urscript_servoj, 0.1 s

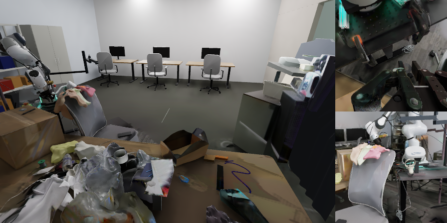R joints 79 -25 -86 -148 -17 116 36, 308 12 285, -47 18 -87, 40 92 -3, 18. Camera 2252 -27 867, -73 55 -41, 60 80 0
servoj([1.3854, -0.4315, -1.4933, -2.5761, -0.3010, 2.0305, 0.6266])
rq_move(200)

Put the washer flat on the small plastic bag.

servoj([1.4051, -0.4486, -1.5953, -2.3669, -0.3262, 1.8216, 0.4754])
rq_move(255)
